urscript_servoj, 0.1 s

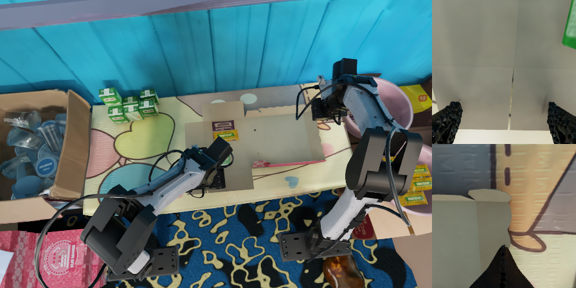R joints -13 113 85 -51 -2 -12, 400 -352 57, 17 -2 -99, -4 -100 1, 0. L joints -44 101 59 -47 -2 -44, 218 54 14, 3 0 -100, -1 -100 0, 79. Camera 33 24 872, 35 -2 -94, -10 -99 -2
servoj([-0.2324, 1.9762, 1.4764, -0.8936, -0.0264, -0.2053]) # right
rq_move(255) # right
servoj([-0.7634, 1.7670, 1.0379, -0.8129, -0.0279, -0.7723]) # left
rq_move(40) # left

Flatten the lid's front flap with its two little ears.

servoj([-0.2263, 1.9814, 1.4777, -0.9024, -0.0299, -0.2066]) # right
servoj([-0.7632, 1.7747, 1.0294, -0.7969, -0.0280, -0.7719]) # left
rq_move(39) # left
